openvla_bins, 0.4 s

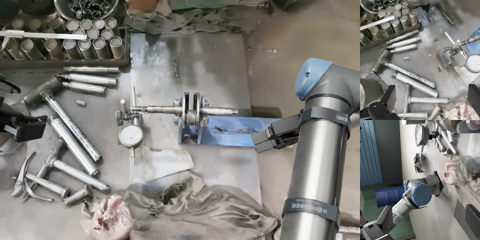R 160 55 776, -92 35 18, 28 26 92, 88. L -290 -16 665, 19 -13 97, 92 38 -13, 87. Camera 1048, 1 -31 -95

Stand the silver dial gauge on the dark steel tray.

146 91 191 129 104 178 255 128 128 128 128 128 128 255
